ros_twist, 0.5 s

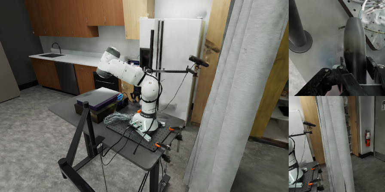R 217 286 57, -44 -25 -86, -80 55 25, 40. Camera -782 -490 727, 74 51 -43, 57 -82 0

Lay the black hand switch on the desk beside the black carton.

twist: {linear: {x: 0.001, y: 0.001, z: 0.000}, angular: {x: 0.00, y: 0.00, z: 0.00}}
gripper: {position: 0.000}
